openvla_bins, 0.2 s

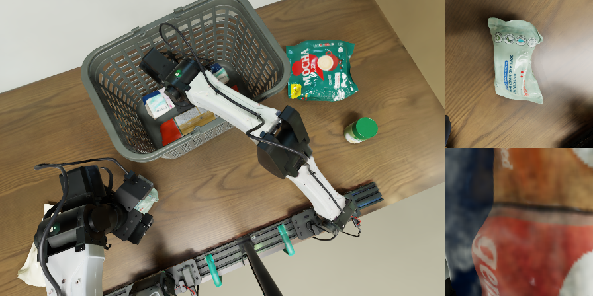R -131 -168 737, -19 -13 97, 45 87 20, 58. L -231 162 606, -4 14 99, 85 52 -5, 105. Camera 776, 1 -21 -98

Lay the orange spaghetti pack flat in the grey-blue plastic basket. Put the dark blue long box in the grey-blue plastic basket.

128 129 132 127 130 129 47 128 127 133 126 127 129 255
